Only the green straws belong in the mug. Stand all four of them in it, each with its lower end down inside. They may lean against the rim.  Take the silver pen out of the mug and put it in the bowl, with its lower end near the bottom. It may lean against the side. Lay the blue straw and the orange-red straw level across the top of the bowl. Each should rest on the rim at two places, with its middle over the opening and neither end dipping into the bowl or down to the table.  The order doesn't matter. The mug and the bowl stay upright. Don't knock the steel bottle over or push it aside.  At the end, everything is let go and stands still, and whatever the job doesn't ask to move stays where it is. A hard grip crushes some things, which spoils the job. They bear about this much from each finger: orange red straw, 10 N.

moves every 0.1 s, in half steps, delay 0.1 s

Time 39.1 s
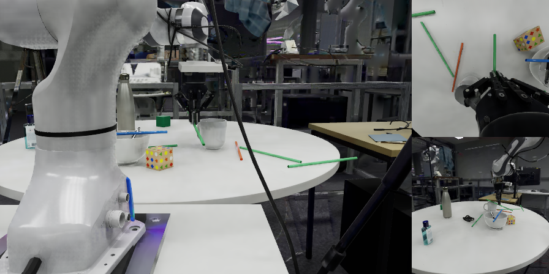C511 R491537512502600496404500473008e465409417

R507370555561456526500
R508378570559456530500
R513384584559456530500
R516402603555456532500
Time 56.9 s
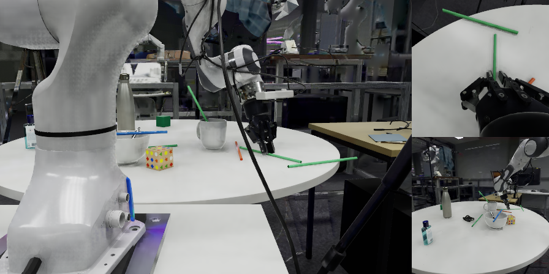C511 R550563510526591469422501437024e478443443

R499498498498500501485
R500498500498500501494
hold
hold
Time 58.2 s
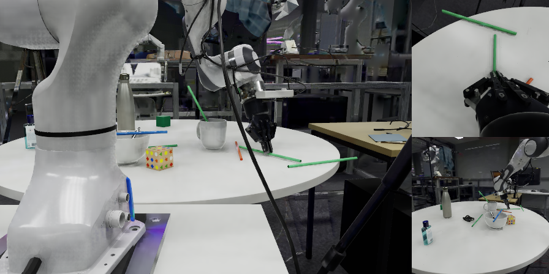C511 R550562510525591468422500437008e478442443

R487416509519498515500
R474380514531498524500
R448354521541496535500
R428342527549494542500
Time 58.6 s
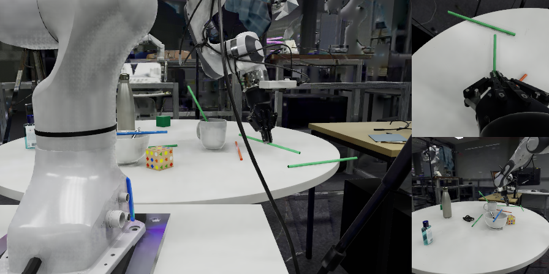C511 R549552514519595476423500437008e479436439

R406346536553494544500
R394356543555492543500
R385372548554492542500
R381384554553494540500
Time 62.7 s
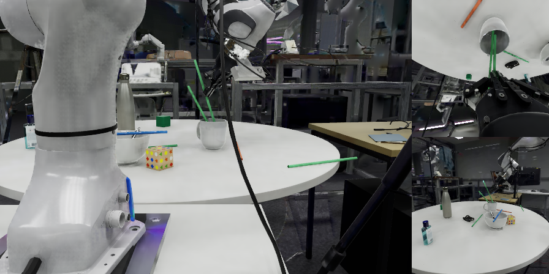C511 R501521542454576545429499429008e482416419

R517558523506504503500
R512538527506504503500
R511524528506504503500
R509512529506502503500
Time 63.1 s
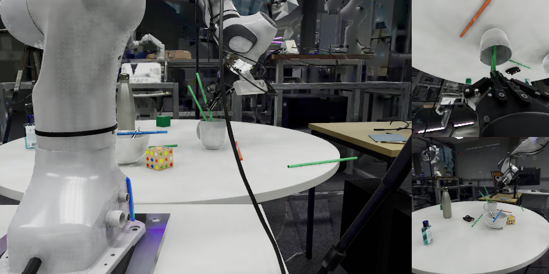C511 R502530541454577545429499429008e485420422

R509508529507502505500
R506506528507502505500
R505506527507502505500
R505506527506502503500
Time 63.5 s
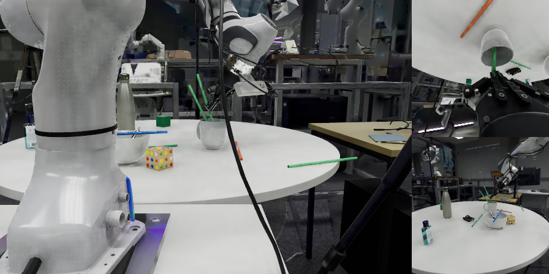C511 R503531541454576545429499429008e485421423

R505504527506502503500
R505504522506502503500
R504504516
R503504510
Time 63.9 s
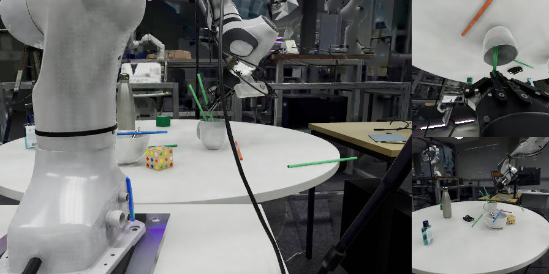C511 R503531544453575547429500430008e486422424

R502502504
hold
hold
R498496496
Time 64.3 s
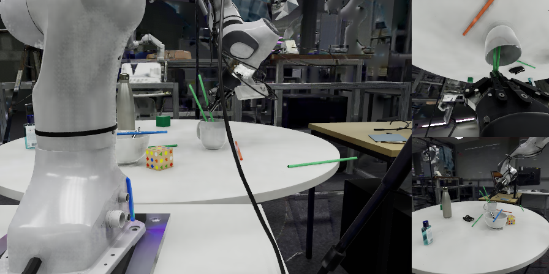C511 R503531545453574548429500430008e487423424

R498498496
R500498496
R500498496
R500498496
R500498496
R498498496
R498498496
R498498496
R498498496
R498498496
R498498496
R497500495
R497500495
R497502495
hold
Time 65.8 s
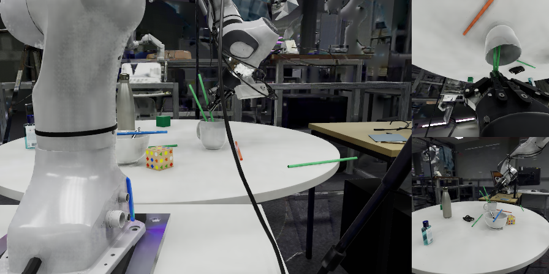C511 R503531545453574548429500430008e487423424

hold
hold
hold
hold
R501500502500500500518
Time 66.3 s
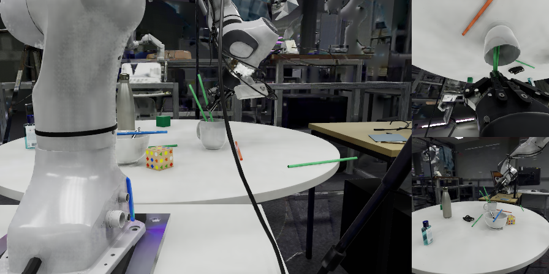C511 R503531544453574548429500430008e487423424

R501500502500500500518
R501500502500500500516
R501500502500500500506
hold
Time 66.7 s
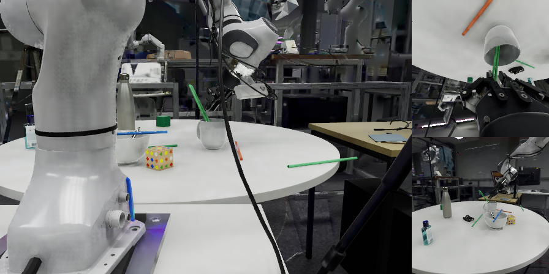C511 R503531544453574548429500430026e487423424

hold
R513476491495510496500
R525452480491520491500
R552456448478540484500
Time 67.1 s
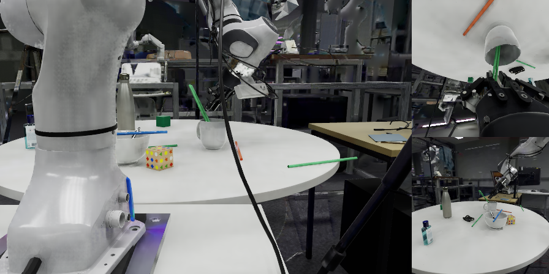C511 R504530544454574549427501431026e486421423

R572466419468554478500
R580512399458564477500
R579550393452570478500
R568586403452572482500
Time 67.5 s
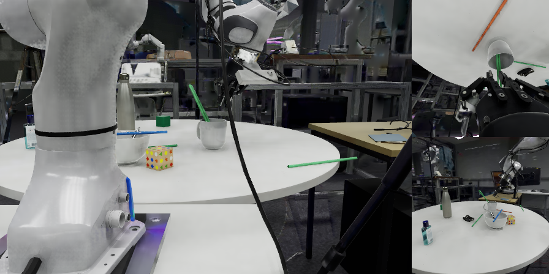C511 R518528533478586546410500457026e479415419

R560608416451572485500
R543610441456564489500
R534608462461558491500
R525596482471544493500
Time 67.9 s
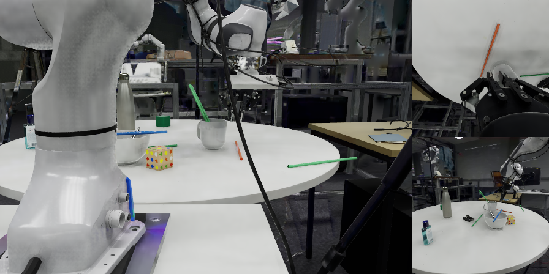C511 R524540522494595531401498485026e475415421

R520586496478532493500
R519560506486518496500
R518536513491510496500
R519518515495506496500
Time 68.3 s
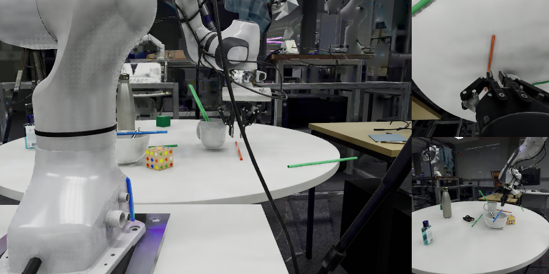C511 R525551519499597522400499501026e473419427

R515510515495504496500
R512508514
R509510513
R506512511
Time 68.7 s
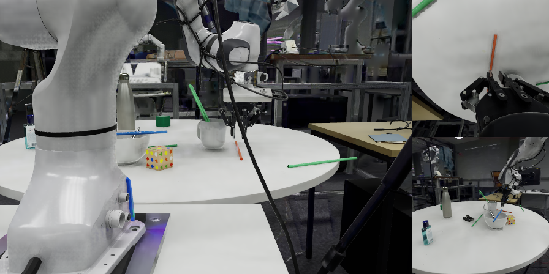C511 R526551520500598522400500503026e474420428

R504510507
R503508501
R502502499
hold
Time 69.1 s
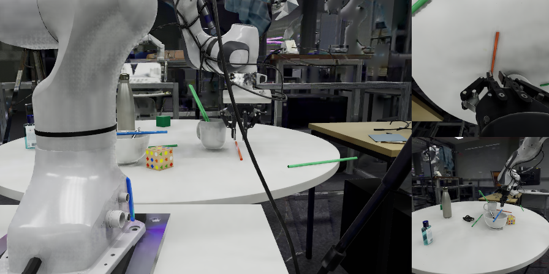C511 R527553521502598521400501503026e474422430

R498496496
R496496497
R495496496
R495496496
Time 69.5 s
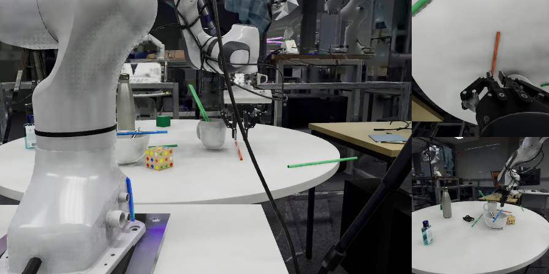C511 R527553521502598520400501503026e474422430

R496496497
R498496496
R498496496
R499496498
R499496498
R499496498
R499498498
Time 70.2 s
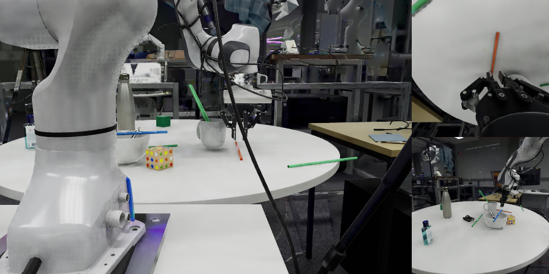C511 R527553521501598520400501503026e474422430

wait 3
R498514496
R498526496
R499540498
R501554502
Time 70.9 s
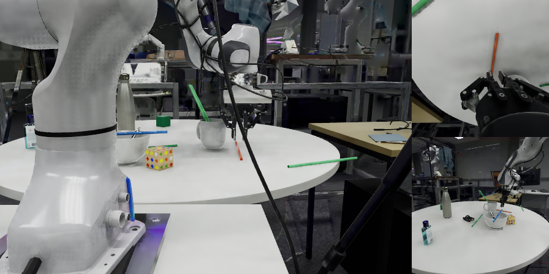C511 R527554520501598520400500503026e474422430

R501554506
R504552512
R507542517505498497500
R508534519507498496500
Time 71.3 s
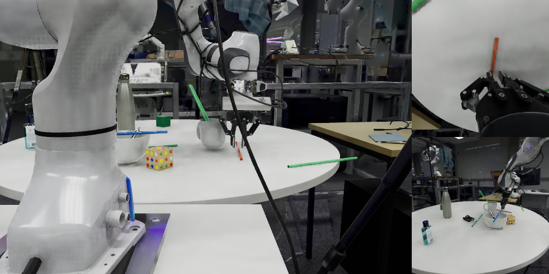C511 R526559518500598517400499503026e475424431

R509526522508498498500
R509522522508498498500
R509518522508498498500
R509516522507498496500
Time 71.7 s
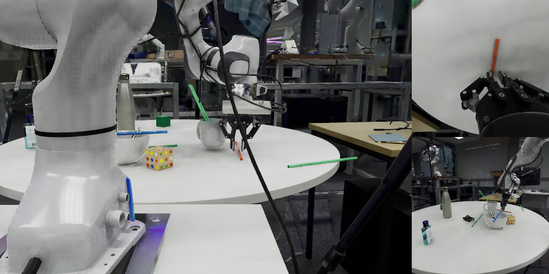C511 R526561518499599517400499503026e476425432

R508514523507498496500
R508514523507498496500
R506514520506498499500
R505512513
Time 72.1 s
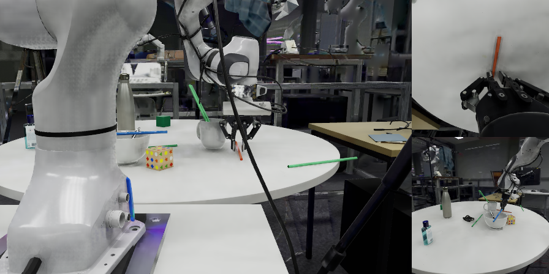C511 R527562519500598519400500503026e476426433

R504506507
R502500504
hold
hold
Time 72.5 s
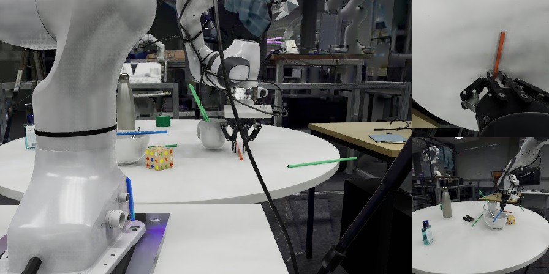C511 R527563521500598521400500502026e477427434

hold
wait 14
R498498496500500500488
R498498496500500500488
R498498496500500500491
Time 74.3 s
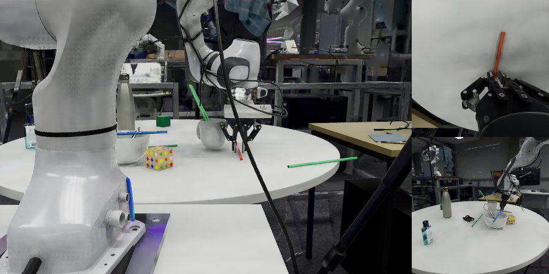C511 R527563521500598521400500502014e477427434

hold
hold
hold
hold
hold
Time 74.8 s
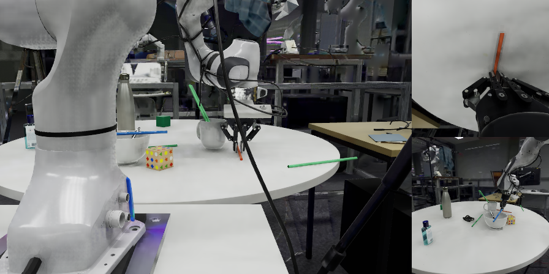C511 R527563520500598520400500502014e477427434

R501498502500500500494
R501498502500500500494
hold
hold
